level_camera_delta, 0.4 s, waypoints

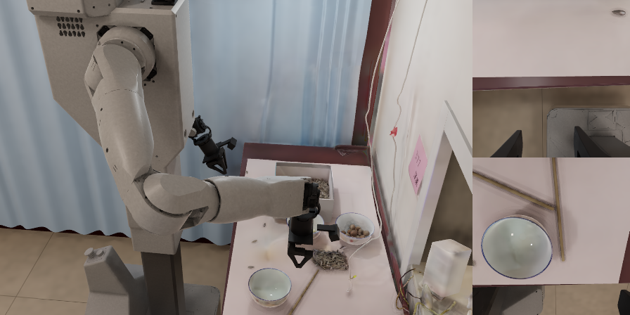R 176 1030 1029, 0 100 1, -13 1 -99, 89. L -47 1147 1595, 51 86 -7, -12 0 -99, 34. Base. Head 0 62. Camera 1314, 0 56 83, 100 0 0

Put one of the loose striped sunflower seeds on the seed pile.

R500500500500500500500 L500500500500500500501 B520493500
